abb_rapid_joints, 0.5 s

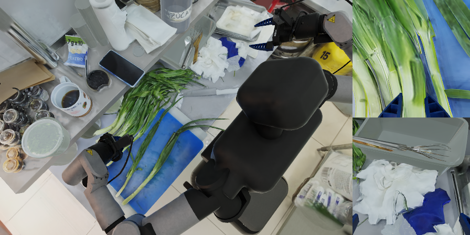R joints 61 -49 -70 -130 57 -58 44, 245 -410 239, 75 32 -59, 40 -91 2, 102. L joints -41 84 -35 -84 -67 -73 15, 400 326 103, 11 -46 -88, -92 28 -26, 20. Camera 126 262 1019, 17 -19 -97, -75 -66 0
T_ROB_R: MoveAbsJ [60.5,-48.9,-70.2,-129.9,56.6,-58.0,43.9], vmax, fine, tool0;
T_ROB_R: g_MoveTo 102.2;
T_ROB_L: MoveAbsJ [-41.2,83.7,-34.8,-84.5,-67.3,-73.3,14.7], vmax, fine, tool0;
T_ROB_L: g_MoveTo 20.4;

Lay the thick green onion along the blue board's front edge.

T_ROB_L: MoveAbsJ [-42.1,85.1,-36.2,-83.6,-64.8,-72.8,16.2], vmax, fine, tool0;
T_ROB_L: g_MoveTo 9.1;
